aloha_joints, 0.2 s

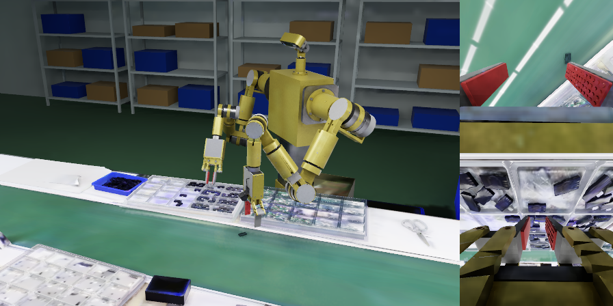R joints -75 95 -151 121 6 -102 12, 407 -71 62, 29 40 -87, -81 59 0, 25. L joints -121 -83 108 -117 -26 143 -33, 408 429 113, 0 -1 -100, -1 -100 1, 83. Camera 958 1672 870, -33 -88 -34, -94 35 0
[-2.114, -1.452, 1.884, -2.043, -0.452, 2.491, -0.580, 1.00, -1.316, 1.653, -2.642, 2.104, 0.106, -1.779, 0.211, 0.30]

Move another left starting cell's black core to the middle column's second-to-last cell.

[-2.114, -1.452, 1.884, -2.043, -0.452, 2.491, -0.580, 1.00, -1.333, 1.641, -2.642, 2.087, 0.097, -1.745, 0.202, 0.05]
